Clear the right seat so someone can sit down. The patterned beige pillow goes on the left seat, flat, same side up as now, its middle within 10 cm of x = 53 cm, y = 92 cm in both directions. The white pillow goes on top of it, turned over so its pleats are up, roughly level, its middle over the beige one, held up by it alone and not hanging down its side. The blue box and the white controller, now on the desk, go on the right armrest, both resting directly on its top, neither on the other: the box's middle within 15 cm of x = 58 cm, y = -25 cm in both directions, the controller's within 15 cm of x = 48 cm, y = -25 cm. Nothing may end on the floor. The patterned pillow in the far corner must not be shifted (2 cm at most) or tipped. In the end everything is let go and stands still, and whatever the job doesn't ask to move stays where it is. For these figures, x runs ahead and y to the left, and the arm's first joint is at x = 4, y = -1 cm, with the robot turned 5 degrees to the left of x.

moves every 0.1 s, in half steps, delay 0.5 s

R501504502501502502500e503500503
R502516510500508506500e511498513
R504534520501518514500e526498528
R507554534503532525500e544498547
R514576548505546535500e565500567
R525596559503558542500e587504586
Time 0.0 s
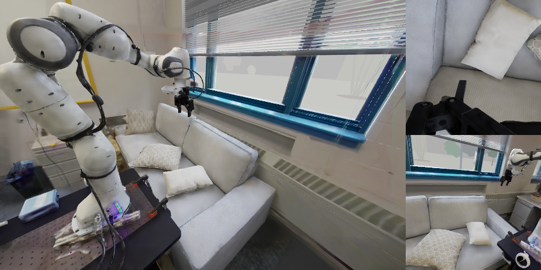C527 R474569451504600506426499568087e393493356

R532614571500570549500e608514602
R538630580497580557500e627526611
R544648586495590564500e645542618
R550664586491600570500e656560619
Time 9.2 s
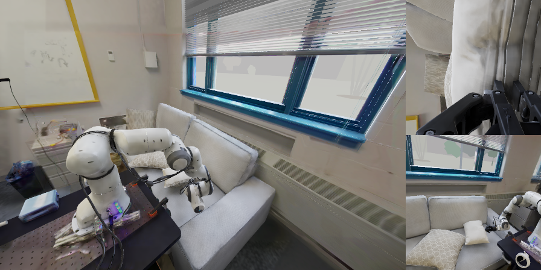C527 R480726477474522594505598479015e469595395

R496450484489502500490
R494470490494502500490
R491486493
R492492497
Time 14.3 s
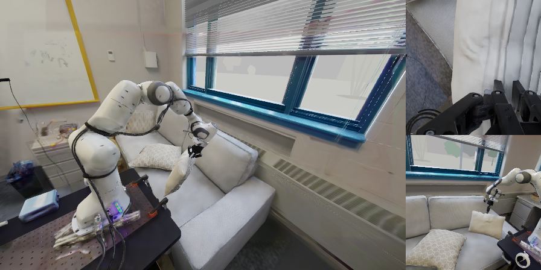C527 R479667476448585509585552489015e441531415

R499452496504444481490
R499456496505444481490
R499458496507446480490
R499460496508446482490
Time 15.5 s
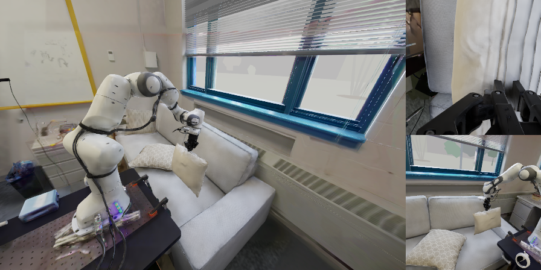C527 R478655479479596483573528563015e428522415

R489464498517444489490
R489464498520444490490
R489466500520444492490
R489466500521446494490
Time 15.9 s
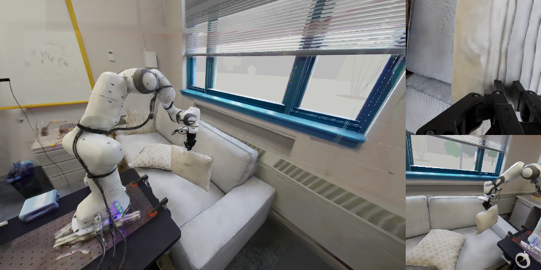C527 R478653480489598485554519582015e425518413

R491466499523446493490
R492466501524446495490
R490468502525446497490
R488468502527446498490
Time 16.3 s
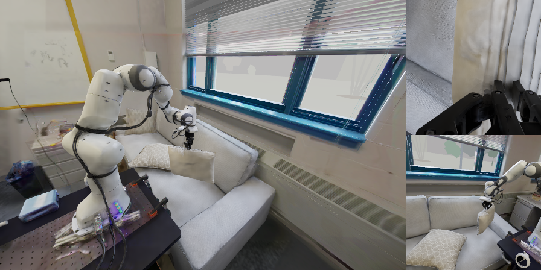C527 R477652481496599491530510595015e423514410

R485470506529448502490
R486470508531450503490
R486472508532452505490
R487472510534454506490
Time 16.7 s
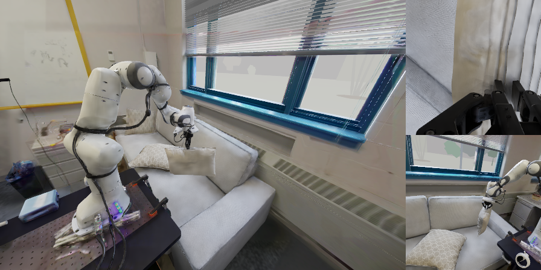C527 R476650482499600500503500600014e424511406

R487474510535456508490
R485476512538458509490
R484478515539462513490
R483482517540464514490
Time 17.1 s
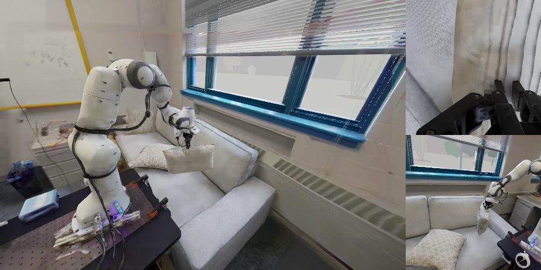C527 R474650483494599512477487597014e427510402

R477488524541468518490
R470494527542470525490
R461498537543474528490
R456498547545476532490
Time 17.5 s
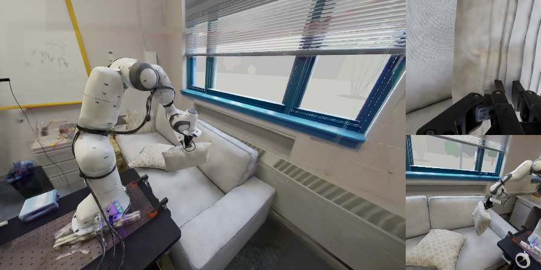C527 R471648485483595526458469585014e432509397

R446502560546482536490
R438506567547486538490
R430512573542492535490
R427514576538496532490
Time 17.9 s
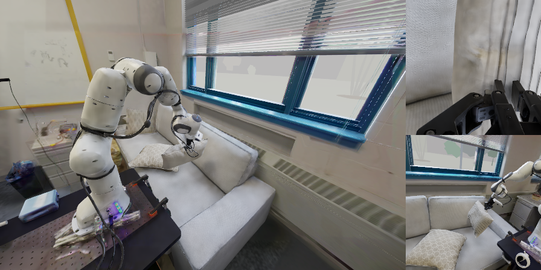C527 R467648486470586540450449570014e439511392

R430514573533498530490
R429512571530500527490
R428512569529502525490
R430512568527504524490
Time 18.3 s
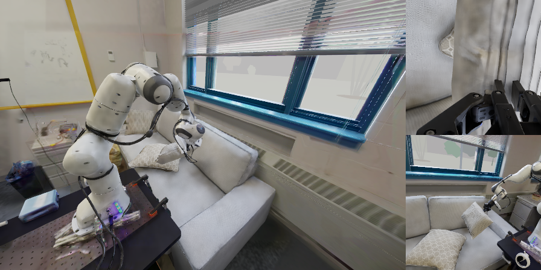C527 R460650490454573551452431555014e448516390

R429516566525506520490
R429520566522506519490
R431522565520508518490
R432528567519510516490e537592518
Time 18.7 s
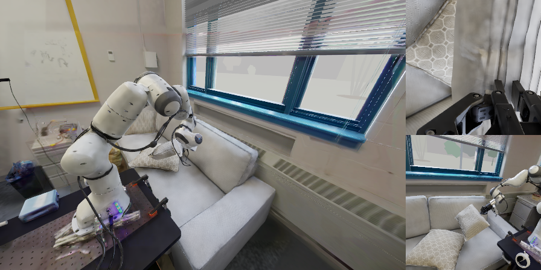C527 R446654499443556561462417541014e457527391

R432532567516510513490e532598522
R430534568516510513490
R430536568516512513490
R430540568513512512490
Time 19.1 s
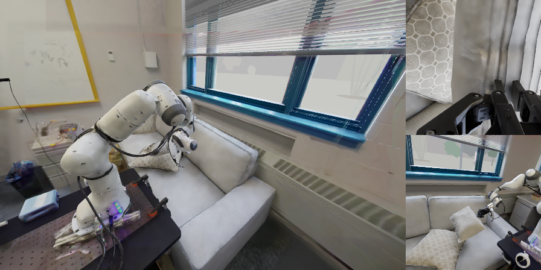C527 R434657507439543567471410532014e463537393

R430544568513512512490
R426548570513512510490
R425548572513512510490
R426550570510512509490
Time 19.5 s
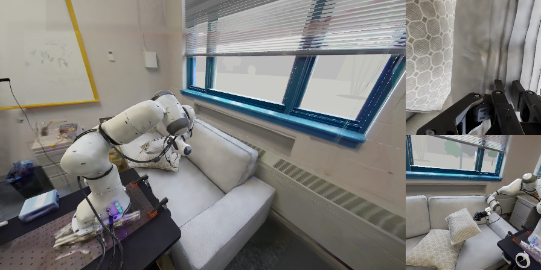C527 R423660514439533572478406525014e467549395

R427554571510514509490
R428556573510514509490
R430558573510514509490e453588566
R432562574513516510490e442582572
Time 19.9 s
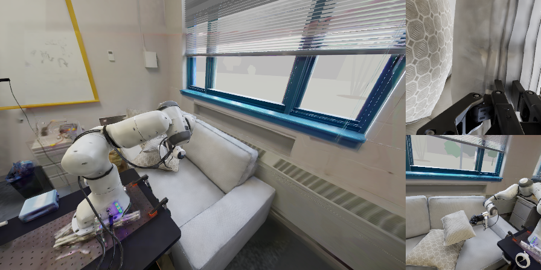C527 R413665522441524577485403519014e469562399

R433562576514516509490
R436562572514514508490
R442568572516514507490
R448574570516516507490e407572575
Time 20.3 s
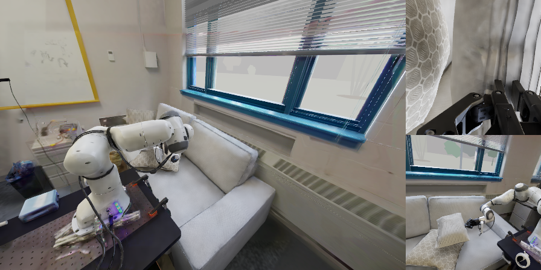C527 R404671531445517582490401514014e466576405

R453574566516516507490e400564573
R459562548512512504490
R464554540511506502490
R474546532510504503490e426530546
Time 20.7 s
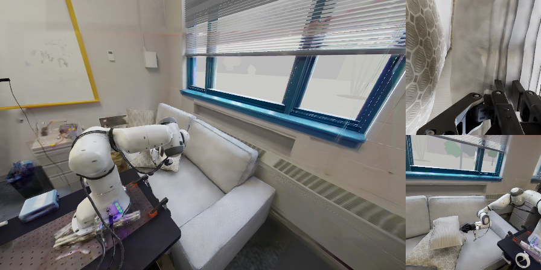C527 R395678540451510586496400508014e459587413

R483546524510504503490e429524543
R483544517508502503490
R476536516506498504490
R475526514506498504490
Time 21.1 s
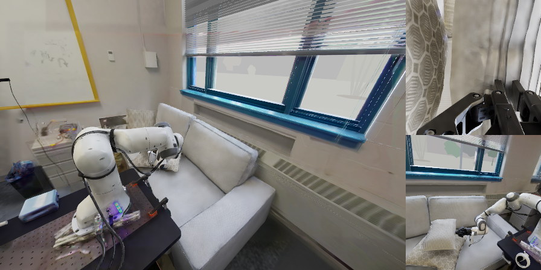C527 R390687548457503590500400503014e449596420

R477524513506498504490e438506535
R478524511504498505490e435502536
R475524508504496505490
R469514510503494503490
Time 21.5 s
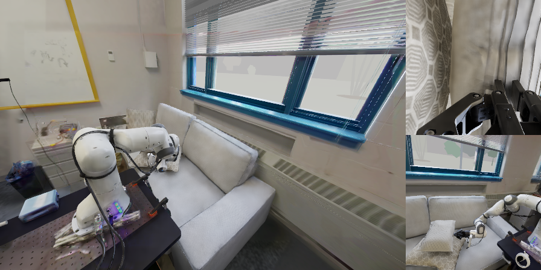C527 R389693551461499592500400499014e442600424

R473506508503492503490
R478506504503494501490e461496522
R481506501503494501490e467494519
R480506497501494502490
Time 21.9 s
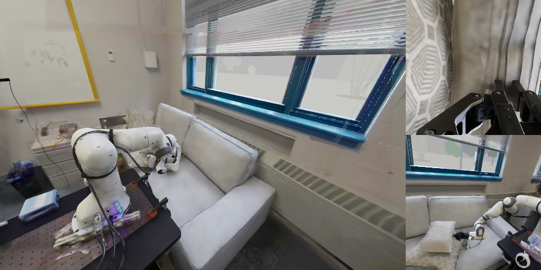C527 R390696552464497593501400497014e437603426

R478504498501492502490
R480502497498492501490
R480502497498492501490
R481502496498494501490
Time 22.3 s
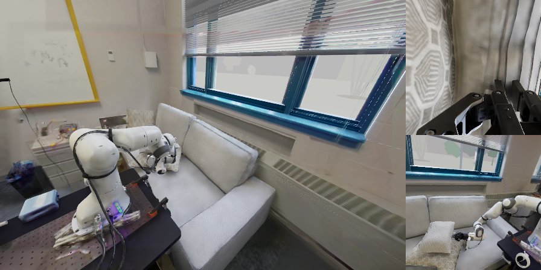C527 R388698554464496593501400496014e433603428

R488504496
R494504496
R500504496
R505504496
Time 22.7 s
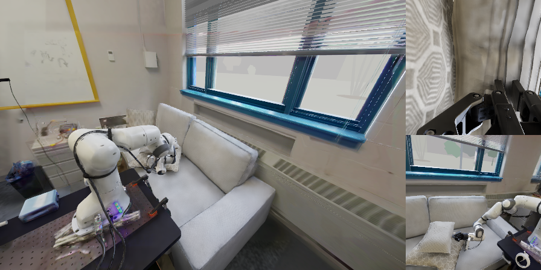C527 R388698554463495593502400495014e431603429

R505504496
R505504496
R505504496
R503504497
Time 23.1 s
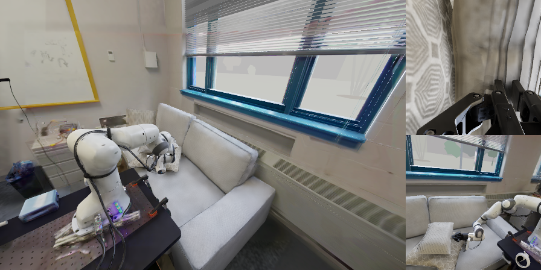C527 R385698554460495592502400496014e429602431

R503502497
R503502497
R503502497
R504502499
R504502499
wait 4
R500502500499500498540
R500504500499500498540
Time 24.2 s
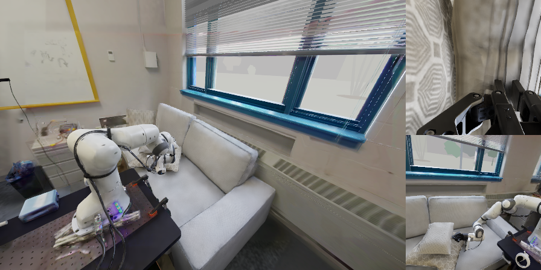C527 R386698554461495592503400496014e429603431

R505506490497500497540
R507508478493500494540e501464513
R512506459486498492538e513436516
R516500442481498490530
R520490434477496490521
R524482430475496490513
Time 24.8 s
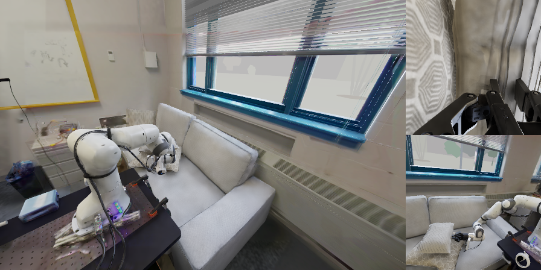C527 R386698554461495592503400496027e430602430

R538490427470498499500
R546502426465502505500e531402503
R554514436462506517500e524422501
R557522448461510526500
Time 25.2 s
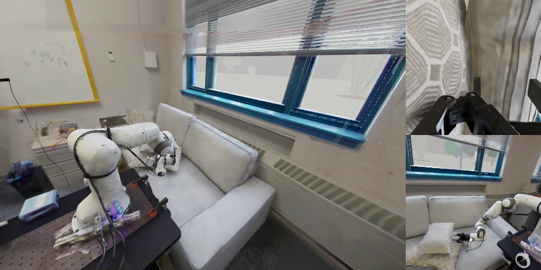C527 R389702548463501593501400501061e432599431

R557524459460512535500
R560526466461514539500
R561528470462516541500
R564530471462516541500
